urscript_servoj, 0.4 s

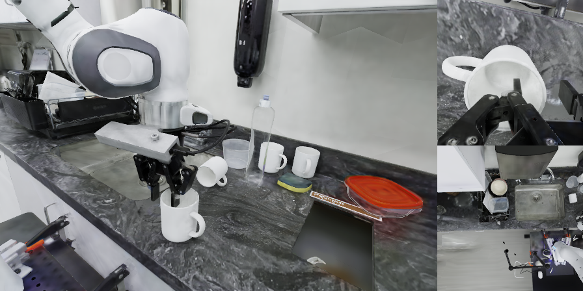R joints -12 -26 -20 -166 -13 140 -30, 291 -162 217, 0 0 -100, -15 99 0, 44. Camera 7 -455 503, 80 48 -36, 54 -84 8
servoj([-0.2147, -0.4497, -0.3414, -2.8954, -0.2299, 2.4514, -0.5266])
rq_move(122)

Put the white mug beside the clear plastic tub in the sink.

servoj([-0.2147, -0.4492, -0.3424, -2.8945, -0.2336, 2.4514, -0.5273])
rq_move(243)
